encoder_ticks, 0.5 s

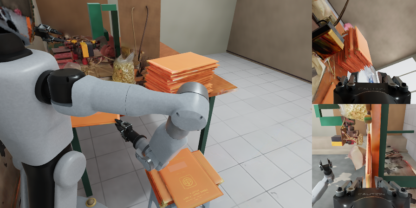R joints -153 -7 55 107 128 -5 -67, 270 -167 8, 44 90 3, 0 3 -100, 28. L joints 74 44 -16 -88 -135 40 80, 459 254 336, 26 -94 -20, -37 -29 88, 46. Camera -380 -614 590, 80 30 -52, 36 -93 1
302,1966,2672,3271,3501,1988,1283,28,2891,2547,1871,1042,511,2501,2955,46

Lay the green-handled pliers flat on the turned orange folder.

374,2174,2743,3319,3391,1802,1351,45,2891,2547,1871,1042,511,2501,2955,46
